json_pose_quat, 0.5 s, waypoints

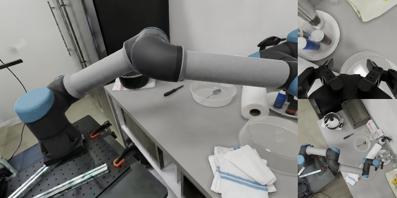R 866 -413 123, 23 -20 -95, -57 -82 3, 85. Camera 164 -550 545, 35 75 -56, 87 -49 -12
{"arm": {"position": [0.866, -0.413, 0.123], "rotation": [0.060, 0.944, -0.292, 0.142], "gripper": 0.085}}

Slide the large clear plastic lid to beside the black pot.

{"arm": {"position": [0.840, -0.547, 0.121], "rotation": [0.083, 0.891, -0.404, 0.192]}}
